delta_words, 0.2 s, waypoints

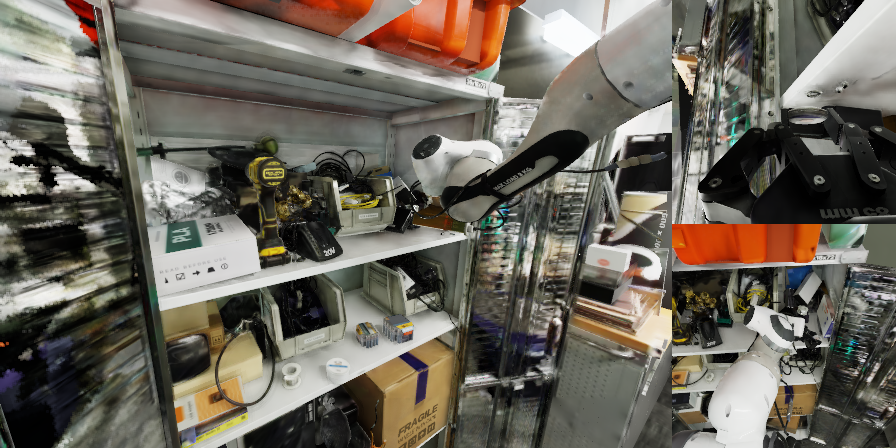R 372 178 796, 51 64 57, -75 0 67, 42. Camera 529, 0 22 98, 100 -1 0

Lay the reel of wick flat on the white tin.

R left 20 up 22 near 44 tipaway 0 close 41
